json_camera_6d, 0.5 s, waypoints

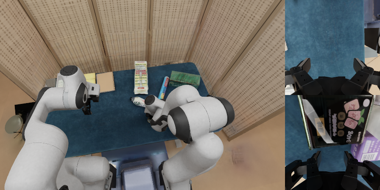R 157 180 1160, 35 46 81, 29 -88 37, 46. L -300 65 906, -2 50 86, 5 86 -50, 85. Camera 1133, 1 -52 -85
{"right": {"position": [0.157, 0.180, 1.160], "rotation": [-0.888, -0.106, 0.448, 0.293, -0.880, 0.374], "gripper": 0.046}, "left": {"position": [-0.300, 0.065, 0.906], "rotation": [0.999, -0.034, 0.038, 0.049, 0.864, -0.502], "gripper": 0.085}}

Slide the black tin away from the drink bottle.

{"right": {"position": [0.089, 0.171, 1.175], "rotation": [-0.912, -0.063, 0.405, 0.230, -0.897, 0.379], "gripper": 0.046}, "left": {"position": [-0.300, 0.065, 0.906], "rotation": [0.999, -0.034, 0.038, 0.049, 0.864, -0.502], "gripper": 0.085}}
